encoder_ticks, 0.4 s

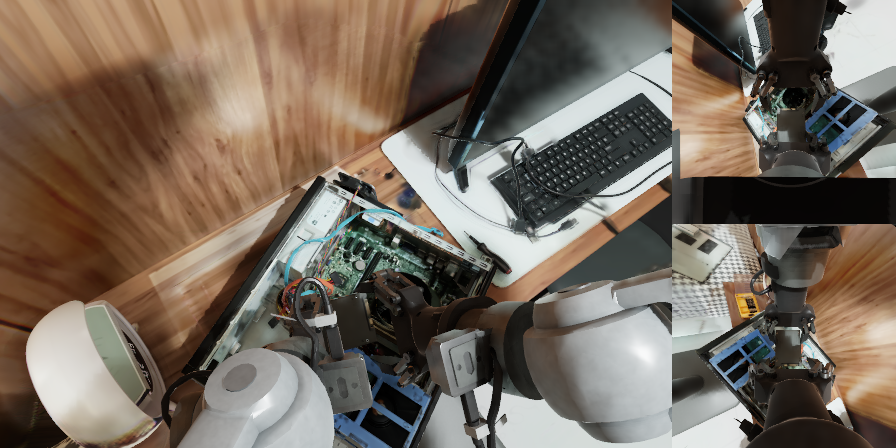R joints 80 69 -112 121 111 -27 10, 465 -8 247, 45 26 -86, 88 -29 37, 89. L joints 113 61 -72 -106 -54 18 27, 491 35 221, 26 -37 -89, -88 30 -38, 69. Camera 396 90 809, 34 -23 -91, -55 -83 1
2953,2831,768,3423,3305,1745,2160,89,3339,2743,1233,838,1436,2250,2355,69

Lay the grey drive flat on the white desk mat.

2921,2875,744,3398,3304,1780,2172,89,3339,2743,1233,838,1436,2250,2355,28
